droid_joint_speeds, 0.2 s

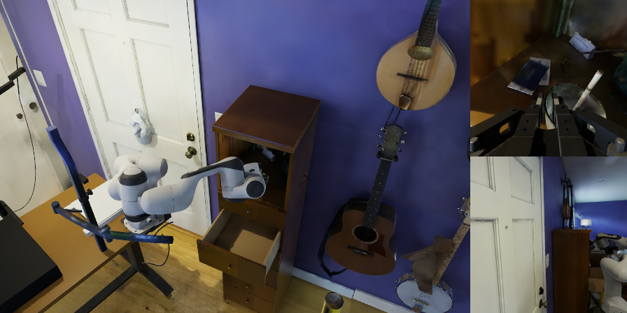R joints 35 -69 -89 -116 -16 112 -140, 435 324 -305, -50 65 -57, 70 69 16, 10. Camera 1179 -681 856, -50 59 -64, 77 64 -1

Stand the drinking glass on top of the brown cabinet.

[-0.02, 0.01, 0.02, 0.00, 0.01, -0.01, 0.01, 1.00]
